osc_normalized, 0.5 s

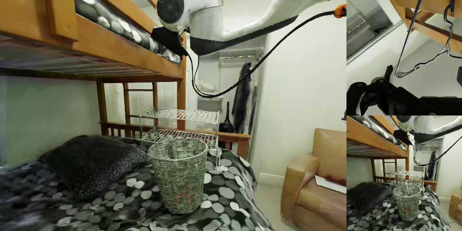R 652 227 844, 80 -54 28, 34 78 53, 88. Camera 40 575 558, 87 -45 -20, -46 -89 0

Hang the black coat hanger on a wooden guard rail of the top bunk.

[-0.003, -0.002, 0.000, 0.003, 0.006, 0.002, -1.00]
